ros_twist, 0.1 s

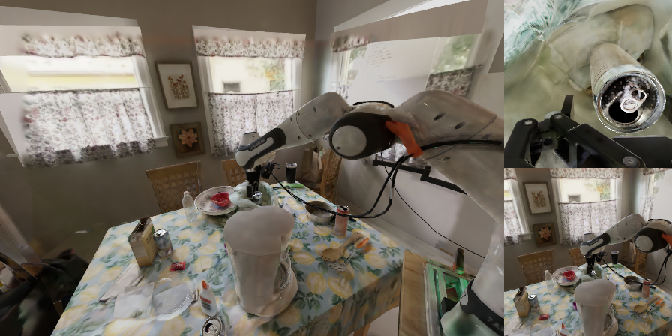R 753 -93 190, 1 0 -100, -41 91 0, 88. Camera 226 478 663, 63 -68 -36, -75 -66 -7

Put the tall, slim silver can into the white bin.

twist: {linear: {x: -0.020, y: 0.005, z: 0.219}, angular: {x: 0.00, y: 0.00, z: 0.00}}
gripper: {position: 0.088}
